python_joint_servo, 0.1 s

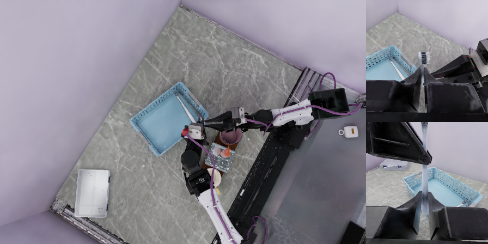R joints 38 85 22 72 6 -1, 330 -71 201, 84 52 17, 53 -85 -1, 13. L joints -33 97 72 14 37 -9, 357 -52 265, 33 -93 -14, -90 -36 26, 6. Camera 337 130 1233, 8 -15 -99, -86 -50 1
right.servo_j([0.661, 1.476, 0.378, 1.260, 0.097, -0.013])
right.gripper.move(0.013)
left.servo_j([-0.570, 1.693, 1.253, 0.241, 0.648, -0.151])
left.gripper.move(0.006)

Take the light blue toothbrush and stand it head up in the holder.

right.gripper.move(0.034)
left.servo_j([-0.571, 1.691, 1.251, 0.244, 0.646, -0.146])
left.gripper.move(0.000)
